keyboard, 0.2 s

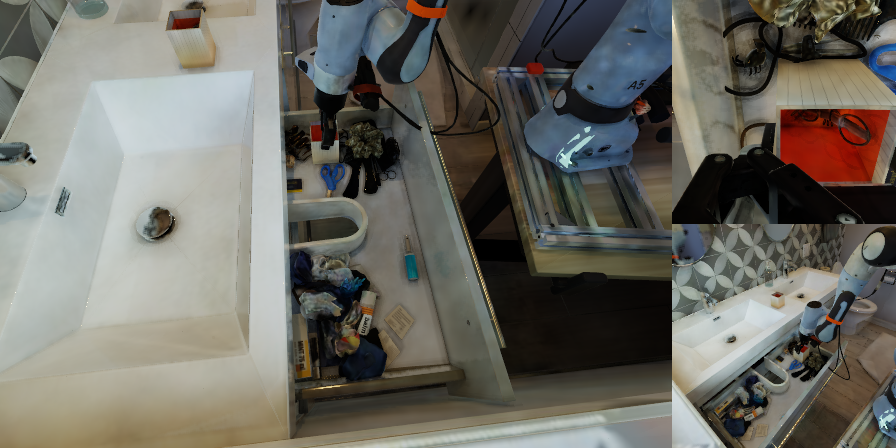R -30 625 573, -13 99 -1, 8 0 -100, 72. Camera 435, 0 89 45, 100 0 0

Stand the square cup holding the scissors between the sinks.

> d14 r25 s2 k1 l1 x41
